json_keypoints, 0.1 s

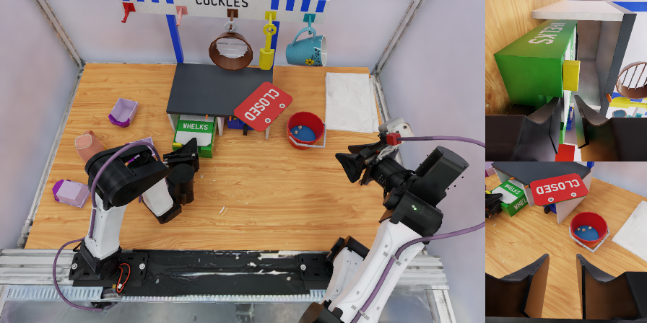R 221 -289 261, 82 53 -21, 54 -84 0, 33. L 359 107 57, 98 16 -14, 14 0 99, 17. Camera -112 -39 855, 46 -1 -89, 0 -100 2
{"right": {"points": [121.8, -351.8, 286.3, 206.4, -266.2, 261.3, 235.0, -311.0, 261.3]}, "left": {"points": [241.9, 87.7, 73.1, 361.8, 107.0, 74.7, 356.6, 107.2, 38.5]}}

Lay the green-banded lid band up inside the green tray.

{"right": {"points": [122.0, -352.0, 286.2, 206.1, -265.9, 261.1, 235.2, -311.2, 261.1]}, "left": {"points": [239.7, 88.1, 67.5, 359.6, 107.5, 68.1, 353.8, 108.1, 31.2]}}
